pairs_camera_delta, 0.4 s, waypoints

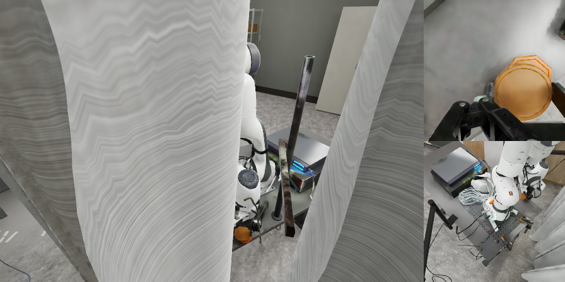R 127 386 881, 2 78 63, 99 8 -13, 67. Camera 805, 0 -86 -52

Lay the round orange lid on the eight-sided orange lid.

position x=+13 y=+14 z=+14 rotation rx=+0.6 ry=+0.7 rz=+0.0 grip=-40
